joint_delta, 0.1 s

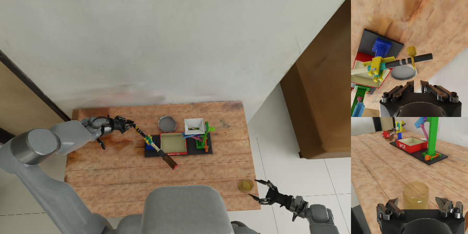R joints 46 -35 -111 86 45 29 -66, 221 -430 67, 48 71 -51, 83 -56 0, 82. L joints 113 61 -34 -97 77 16 -19, 559 185 177, 40 -52 -76, 84 54 7, 16. Camera 48 -18 1272, 44 -2 -90, -4 -100 0

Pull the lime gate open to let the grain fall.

R484488534510507487478501 L502509503508515502494500
